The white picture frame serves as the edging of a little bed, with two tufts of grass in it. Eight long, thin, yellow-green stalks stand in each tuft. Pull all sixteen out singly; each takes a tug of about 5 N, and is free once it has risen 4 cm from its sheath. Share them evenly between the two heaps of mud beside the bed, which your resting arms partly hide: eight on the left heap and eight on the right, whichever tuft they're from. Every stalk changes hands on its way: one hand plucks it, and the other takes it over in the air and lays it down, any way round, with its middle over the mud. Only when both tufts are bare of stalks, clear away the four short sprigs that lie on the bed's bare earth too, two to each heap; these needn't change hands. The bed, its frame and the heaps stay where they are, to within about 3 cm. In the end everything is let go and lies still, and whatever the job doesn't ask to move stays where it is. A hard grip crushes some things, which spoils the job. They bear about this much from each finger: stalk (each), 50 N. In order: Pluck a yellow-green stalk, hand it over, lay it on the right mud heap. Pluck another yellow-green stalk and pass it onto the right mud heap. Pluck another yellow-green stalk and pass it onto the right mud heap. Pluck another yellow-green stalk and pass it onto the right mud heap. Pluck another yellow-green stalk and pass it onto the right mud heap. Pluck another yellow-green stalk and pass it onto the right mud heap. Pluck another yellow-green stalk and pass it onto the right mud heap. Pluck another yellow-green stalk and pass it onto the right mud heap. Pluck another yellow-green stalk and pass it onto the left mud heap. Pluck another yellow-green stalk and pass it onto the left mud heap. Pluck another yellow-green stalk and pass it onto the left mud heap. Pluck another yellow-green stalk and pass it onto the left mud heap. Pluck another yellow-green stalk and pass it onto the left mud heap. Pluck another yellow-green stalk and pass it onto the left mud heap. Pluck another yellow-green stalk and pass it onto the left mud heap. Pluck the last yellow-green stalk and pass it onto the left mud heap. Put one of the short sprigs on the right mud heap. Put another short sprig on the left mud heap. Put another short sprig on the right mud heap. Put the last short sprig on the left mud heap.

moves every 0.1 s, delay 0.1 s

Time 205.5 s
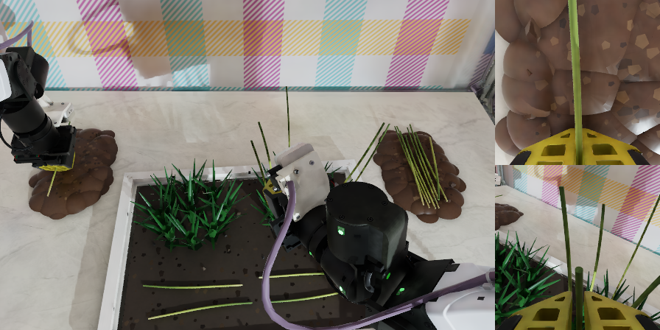C548 R513610341457520588586479547006 L416647379499598521600500508003

hold
hold
R500500500499501501490 L500501499499500500518
L500501499499500500518
R501500500499501501495 L501501499499501500514
L503501499
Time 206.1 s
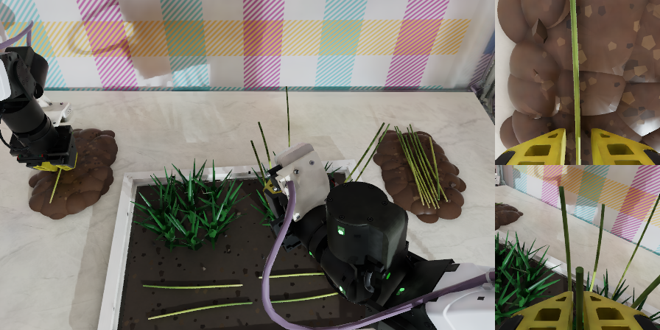C548 R513610341457520588586479547004 L415647379497598521600501509018

L503501499
L503501499
R497481500504499506496 L504485498503503497500
R494462501510498511496 L505469498506506496500
R490440499511498512496 L516448485513511493500
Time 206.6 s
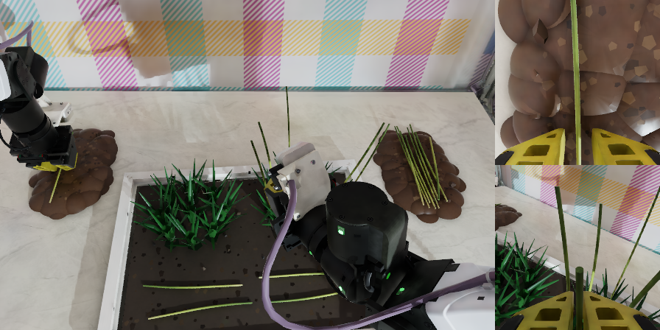C548 R513610341457520588586480546004 L415647379498598521600500508019

R487418497512498513496 L524426471519515491500
R484399493512498514496 L536416456525516490521
R484387487512497514496 L543411458532516491521
R480410474501491517496 L548421456534517491511
R483459464485486512496 L553433455533517491500
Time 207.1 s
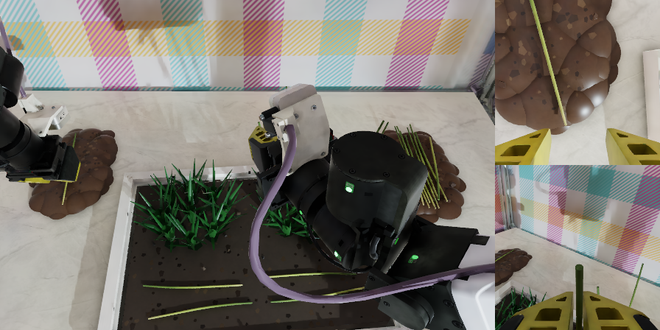C548 R507581340453503588588490547004 L427632359513594531599488493038

R480511460472481508496 L553441454532517491500
R475533457467477507496 L552442452532516490500
R474537454466475509496 L551440451532515490500
R475529451467474513496 L551440450532514489500
R477521451470474515496 L551442448530512488500
